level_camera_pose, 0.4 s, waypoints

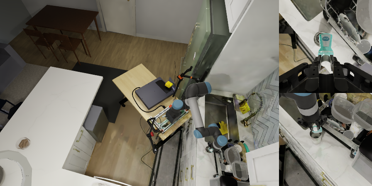R 706 1502 323, 10 99 -4, 63 -9 -77, 21. Camera 1732, 0 84 55, 100 0 0
R677875331510599496563491423021

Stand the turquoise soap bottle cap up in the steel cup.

R680873335493598484569493428000
